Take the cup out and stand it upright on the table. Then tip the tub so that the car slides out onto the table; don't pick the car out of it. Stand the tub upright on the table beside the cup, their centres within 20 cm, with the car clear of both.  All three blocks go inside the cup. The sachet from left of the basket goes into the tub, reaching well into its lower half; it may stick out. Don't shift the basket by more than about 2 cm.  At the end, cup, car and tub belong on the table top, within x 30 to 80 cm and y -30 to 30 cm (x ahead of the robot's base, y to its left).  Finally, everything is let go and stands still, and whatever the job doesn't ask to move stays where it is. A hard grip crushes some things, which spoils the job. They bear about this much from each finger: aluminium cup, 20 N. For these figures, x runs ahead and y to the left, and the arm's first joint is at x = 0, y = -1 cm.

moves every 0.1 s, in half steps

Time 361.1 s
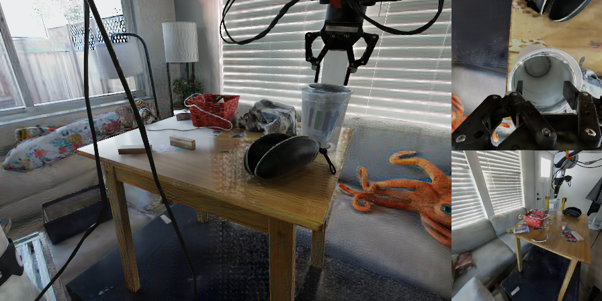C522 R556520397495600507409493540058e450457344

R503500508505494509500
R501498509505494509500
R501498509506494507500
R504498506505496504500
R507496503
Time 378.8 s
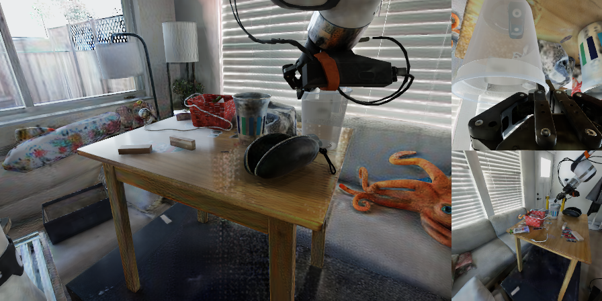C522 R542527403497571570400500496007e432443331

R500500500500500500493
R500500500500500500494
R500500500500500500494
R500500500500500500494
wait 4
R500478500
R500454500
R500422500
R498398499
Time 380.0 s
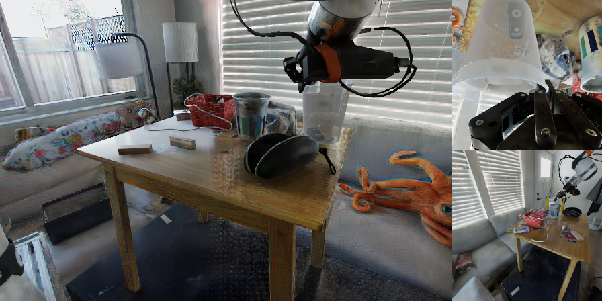C522 R542521403499570571400502497006e430442330

R481396484490498503494
R463404468483498506494
R430422437465498505494
R402436413453500505494
R377454392445502504494
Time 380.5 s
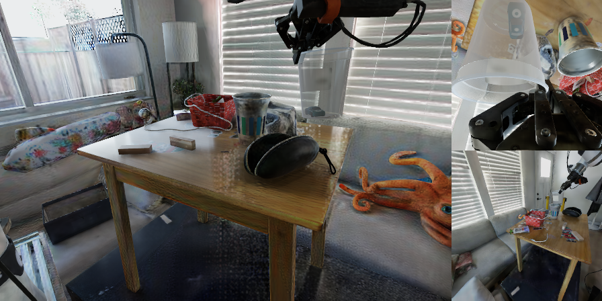C522 R534506394498581559400502495006e420439323

R358466382441504502494
R351482373439504501494
R348492369437504501494
R351506367435506500494
R355516362435508500494
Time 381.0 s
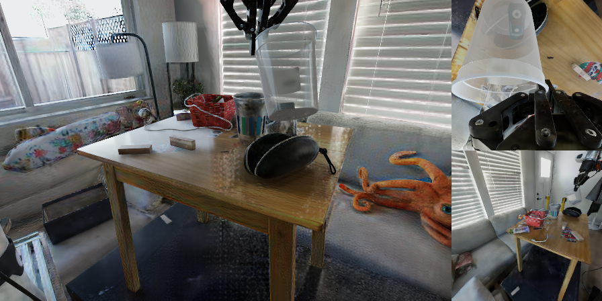C522 R508502373499597523400501492006e398437311

R363538363436508498494
R370556363439508497494
R383582373443508496494
R393600381448510496494
R415604407448510496494
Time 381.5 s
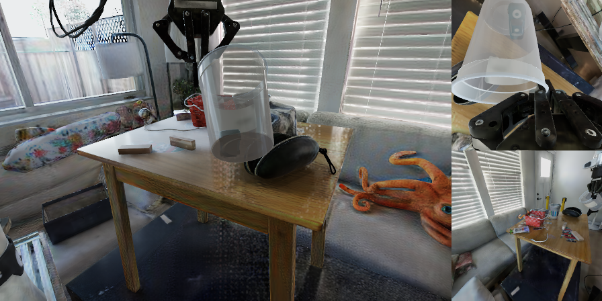C522 R484516353499599487400498492006e381441305

R432600429447508493494
R460592466438508492494
R482586497431506489494
R503574519428506490494
R517566533429506493494
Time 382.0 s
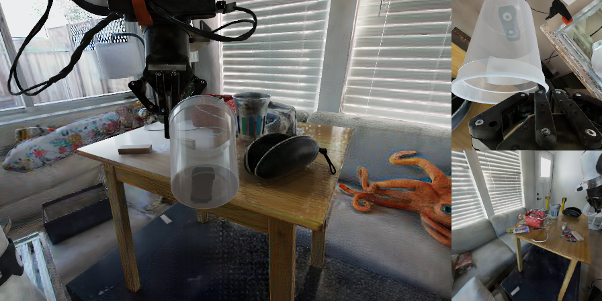C522 R474535350504587451400500492006e382440311

R524546531437508496494
R529526529445510497494
R532504528452510496494
R532490528455508495494
R528484526455508495494
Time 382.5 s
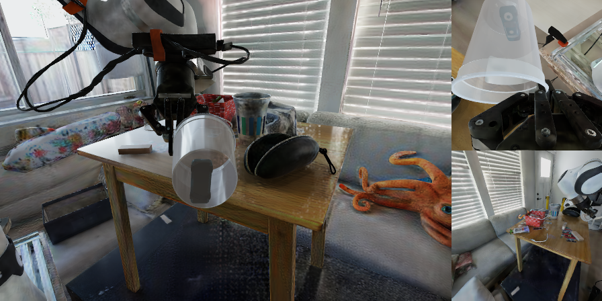C522 R474542353504568427400498492006e401437326

R526484528455508493494
R525486529457506494494
R525488529457506494494
R523488529462506493494
R524488527464506492494
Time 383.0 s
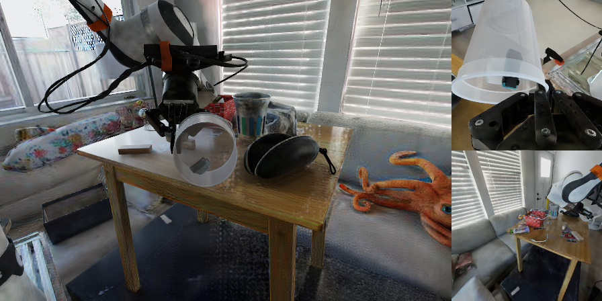C522 R474542356504550414400497493006e414439336

R523488522475506492494
R523486518482506491494
R523484513489506491494
R520480508491504490494
R519480507493504491494
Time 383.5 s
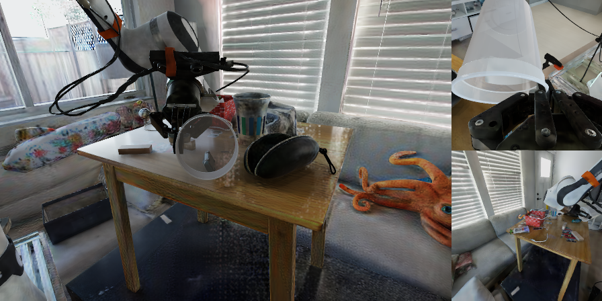C522 R475542358504545411400497494006e420441340

R519482506493504491494
R515488506494504493494
R510494506495502496494
R506500502
hold
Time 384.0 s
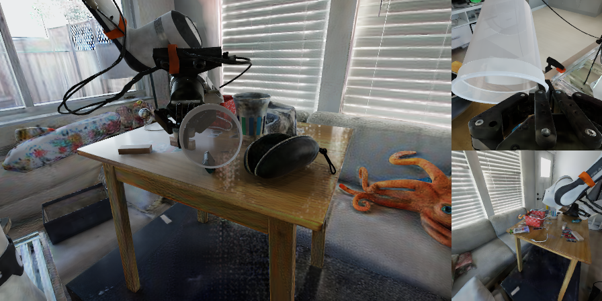C522 R477540359504542409400500496006e422442341

hold
hold
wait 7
R500490489506498496494
R500482483511498494494
R503470471523496490494
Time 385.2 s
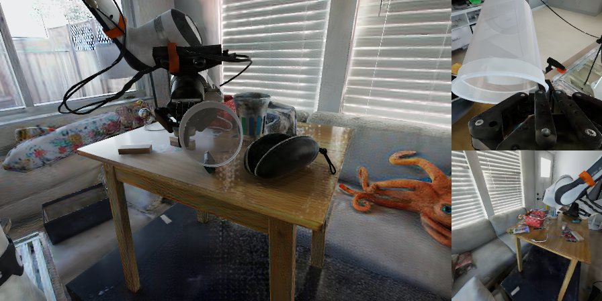C522 R477539359505543410400502496006e420442340

R503464460535494488494
R498462456549494492494
R493460454560496496494
R490458455572498499494
R490458455577498501494
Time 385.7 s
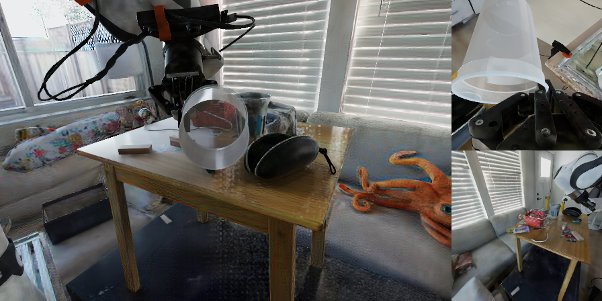C522 R479530353507567426400507498006e400437324

R498452467577496501494
R505446478574496500494
R526430506561494499494
R543418528549494501494
R569406558542494502494
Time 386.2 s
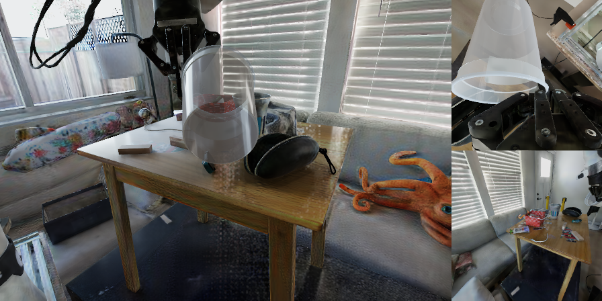C522 R482515350507590457400508499006e383440309

R592398582537494504494
R616410603546494508494
R632426616554492511494
R646452624565490515494
R656472626574488515494
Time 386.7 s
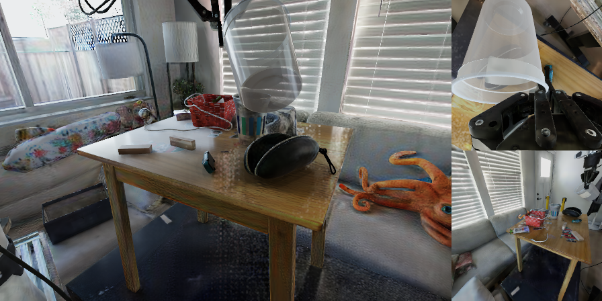C522 R499498367505599491400505497006e393438312

R656490626578488514494
R653500622579488513494
R646510619580488511494
R643516616581490509494
R627528601572490508494
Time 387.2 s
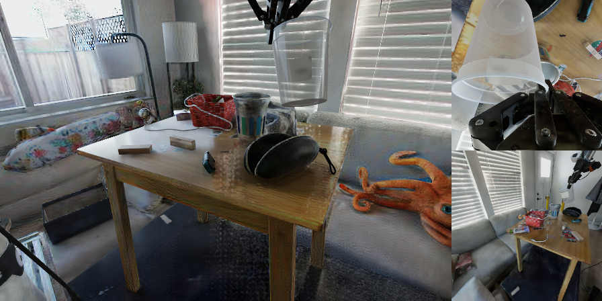C522 R521498387494590543400498491006e411437319

R613538584563492504494
R589558562549494502494
R569572543539496501494
R552598527529498499494
R540622518520500497494
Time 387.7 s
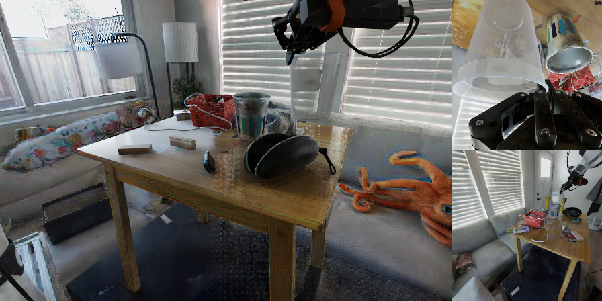C522 R532509396488574566401497485006e425440325

R529622509514502497494
R522610505508504497494
R519580501506504496494
R517554500504504495494
R515532500504504495494
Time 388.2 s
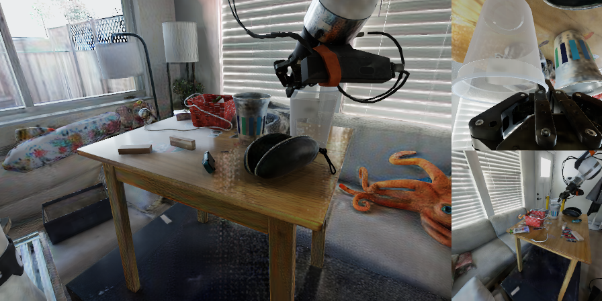C522 R534525397487571569401497485006e430442328

R515520500503504497494
R515514500503506497494
R515514500503506497494
R515514500501506496494
R515514500501504496494
R511514500
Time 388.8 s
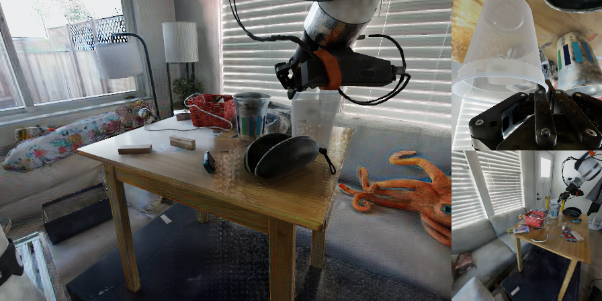C522 R535526397489571569401499486006e430442328

R506510500
R504506500
R502504501
R502504501
hold
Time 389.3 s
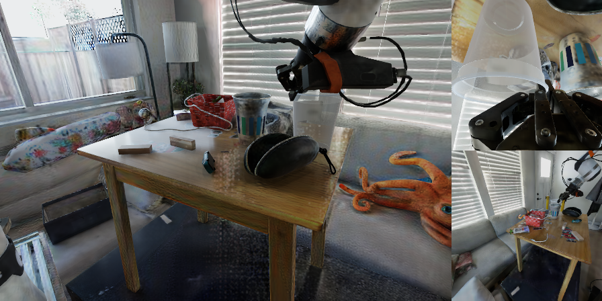C522 R535527397490571570401499486006e431442328

hold
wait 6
R501502498500500500522
R501500496500500500522
R503486482500500500521
R504466469500500500512
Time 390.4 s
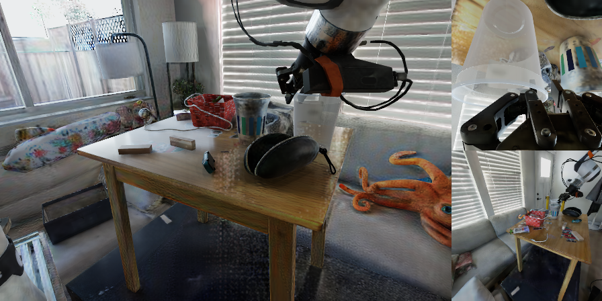C522 R536528396490571570401499487027e431442328

R498438458498498499500
R488420450495496496500
R457408463484488491500
R428404480475484488500
R400410501466482482500
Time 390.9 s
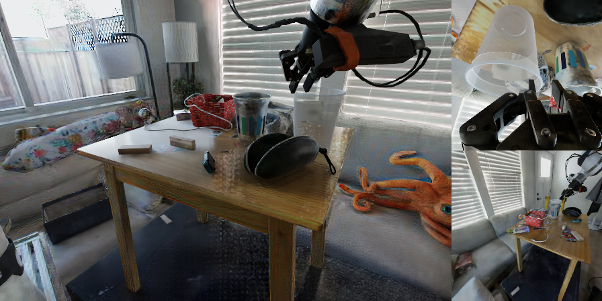C522 R535520390492578562402505481028e426441325

R382418515461480480500
R357452522451476472500
R345480521443474464500
R336514522438472460500
R331534518437472457500
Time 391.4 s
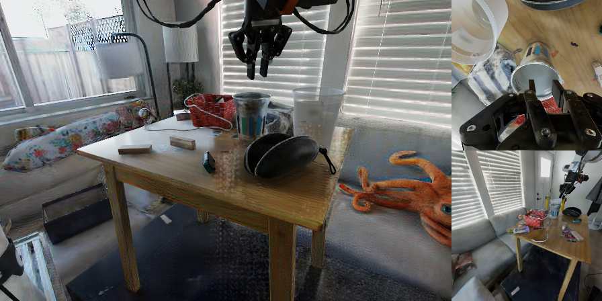C522 R511516398499595530410512457028e408437320

R338552512438472456500
R344560506439472454500
R354566504441472454500
R360568504443472453500
R367568504443474453500
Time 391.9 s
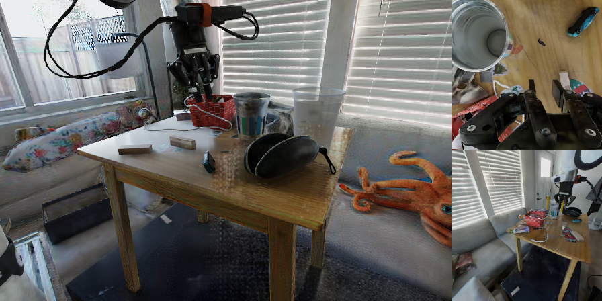C522 R481530405522597491428510431028e395437319

R372566507444474452500
R386558506447476455500
R399550504450480458500
R429534504461486467500
R455520504472492474500
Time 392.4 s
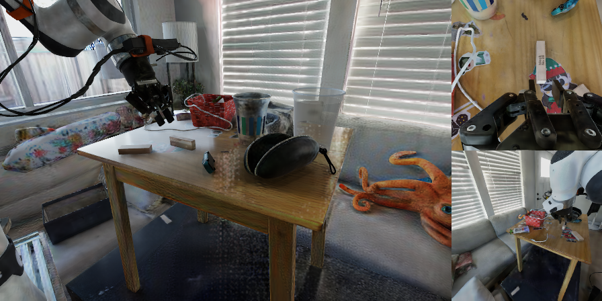C522 R457544408548582469446501416028e393437325

R487502501483500482500
R505486498493506486500
R516476498498508488500
R516472498500510489500
R517472496500510489500
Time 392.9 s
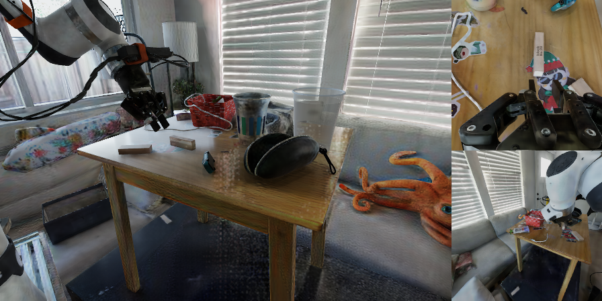C522 R455547408552579466448498415028e395438328

R515472495500510489500
R512478498501506492500
R507486499500504496500
R503494497
hold
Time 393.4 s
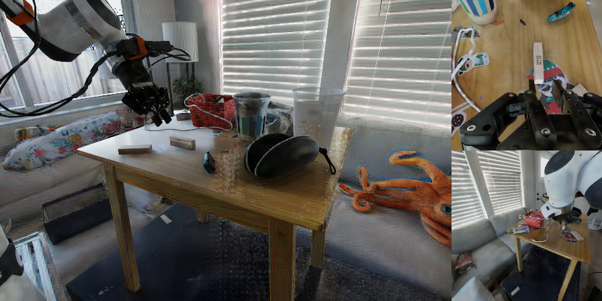C522 R457544408554577464445500417028e395438328

hold
hold
hold
R512520492500500500505
R525536482500500500505
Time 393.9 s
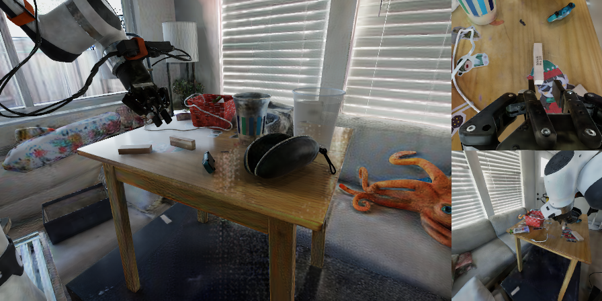C522 R457544407554576464444499417032e396438329

R534552475
R539564473
R534560479
R528550483
R516532492506498502500
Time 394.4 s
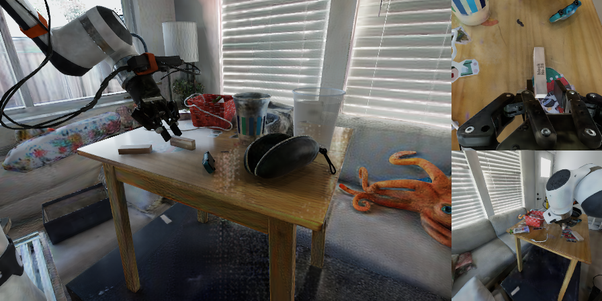C522 R463553403553575462444498417034e400438331

R508518497506496500500
R504510501506496500500
R502508501506496500500
R502506501506498500500
R503506499
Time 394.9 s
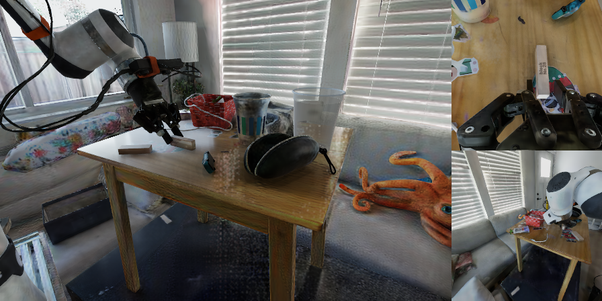C522 R464554403553576463444499417034e401438332

R503504497
R502500494
R501496496
R499492497
R498494499
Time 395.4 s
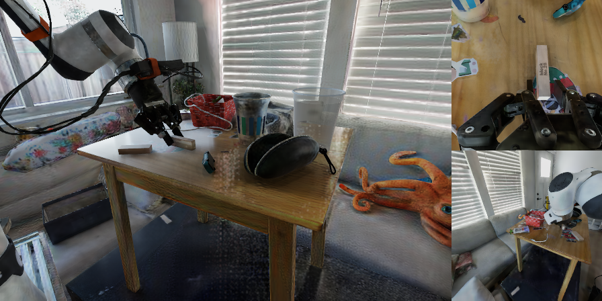C522 R464555403553577465444500417034e400438331

R498496499
hold
hold
hold
hold
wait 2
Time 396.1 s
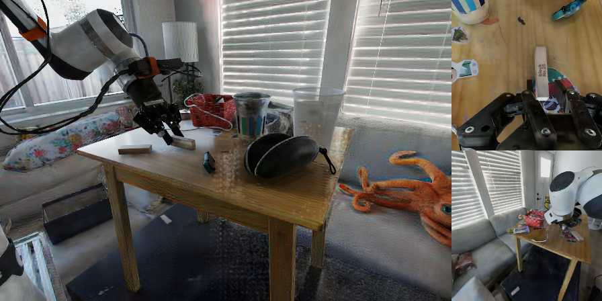C522 R464554402554576465445501417034e399438330

R499502502499500502467
R499502502499500502467
R499502502499500502469
R499502502499500502479
R499502502499500502485
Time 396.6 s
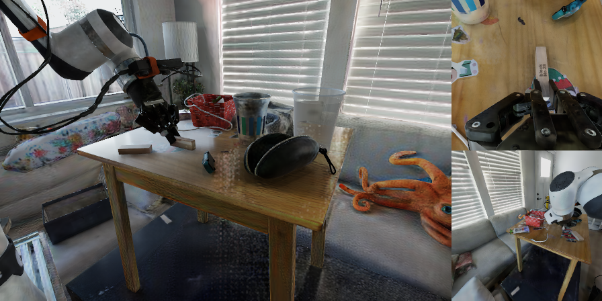C522 R464554402554576465445501417015e399438330

R499502502499500502485
R499502502499500502485
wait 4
R501478503
R503456503501502503490
R524420505511510509490
R545386501521520513490
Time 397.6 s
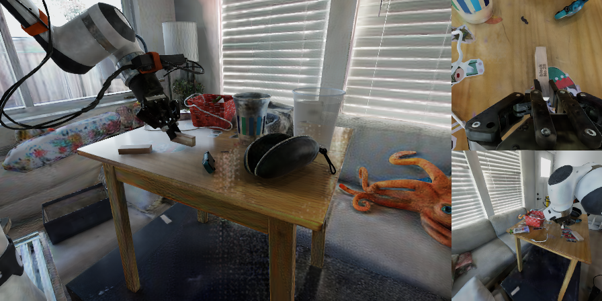C522 R465550405549580466443501418015e398437329

R572358499531530519490
R586344496539538522490
R590342497542540525490
R589346499542542530490
R591358504545544533490
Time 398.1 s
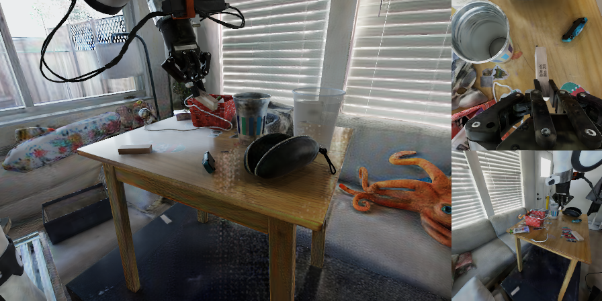C522 R483523406529594482424511436015e397437323

R593366510546546536490
R600392514549546539490
R604418520550548542490
R601462523546544542490
R596496524542540541490
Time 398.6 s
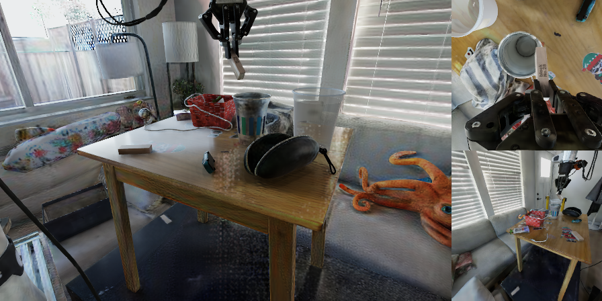C522 R503505408506599512406509467015e406437324

R573524523532530532490
R554534522524524525490
R529524520513514516490
R508512516505506509490
R497500512
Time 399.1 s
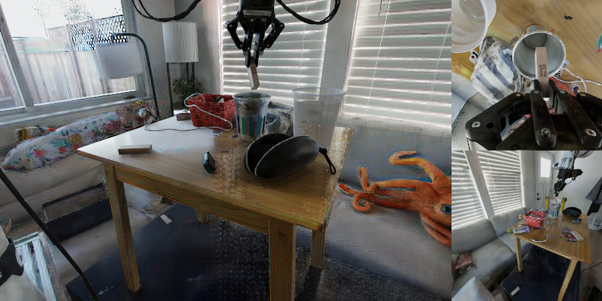C522 R512510410495597525402500480015e415438328

R494494510
R493494508
R491496507
R491500505
R492500503
